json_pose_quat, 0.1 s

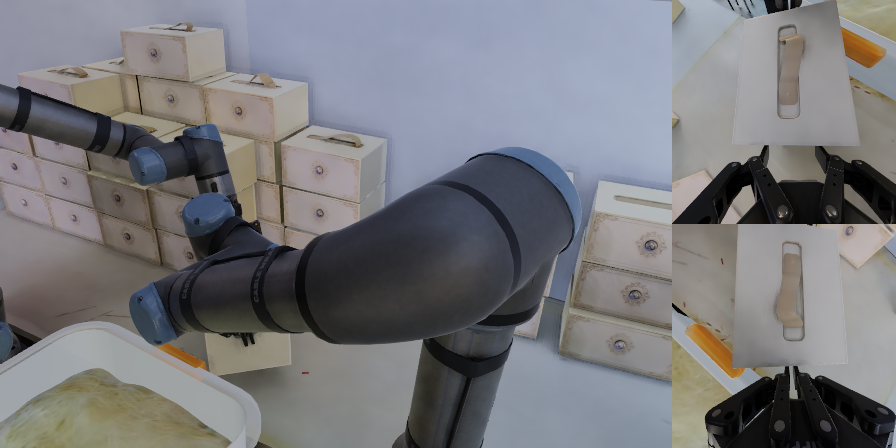R 256 -67 156, 26 7 -96, 73 -67 15, 9. L 418 113 148, -11 -35 -93, -73 66 -16, 73. Camera -316 -666 831, 72 51 -47, 58 -82 0
{"right": {"position": [0.256, -0.067, 0.156], "rotation": [0.020, 0.903, 0.408, 0.134], "gripper": 0.009}, "left": {"position": [0.418, 0.113, 0.148], "rotation": [0.121, 0.386, -0.903, 0.143], "gripper": 0.073}}

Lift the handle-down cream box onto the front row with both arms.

{"right": {"position": [0.262, -0.066, 0.192], "rotation": [0.004, 0.891, 0.424, 0.160], "gripper": 0.010}, "left": {"position": [0.412, 0.113, 0.182], "rotation": [0.124, 0.402, -0.895, 0.148], "gripper": 0.072}}
